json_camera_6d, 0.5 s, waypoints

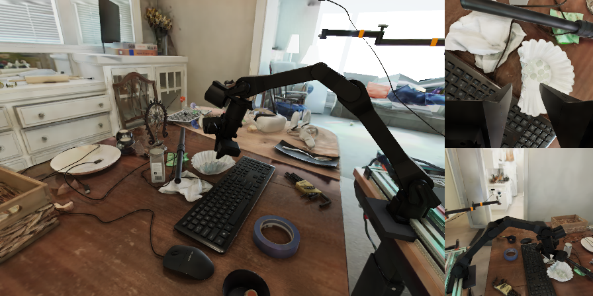R -16 15 727, -36 78 51, -16 -59 79, 38. Camera 411, 6 -91 -42
{"arm": {"position": [-0.016, 0.015, 0.727], "rotation": [-0.917, -0.206, -0.341, -0.161, -0.590, 0.791], "gripper": 0.038}}

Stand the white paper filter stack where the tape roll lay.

{"arm": {"position": [-0.035, 0.061, 0.755], "rotation": [-0.914, -0.203, -0.350, -0.172, -0.589, 0.790], "gripper": 0.000}}
